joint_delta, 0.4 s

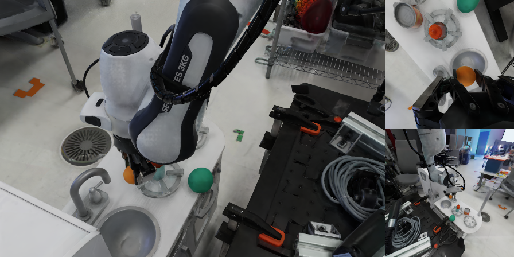R joints 3 52 5 -111 -10 167 -46, 592 103 176, 7 5 -100, -87 48 -4, 42. Camera 275 418 820, 31 -58 -76, -88 -48 0

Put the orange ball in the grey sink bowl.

R567531486520485507515460
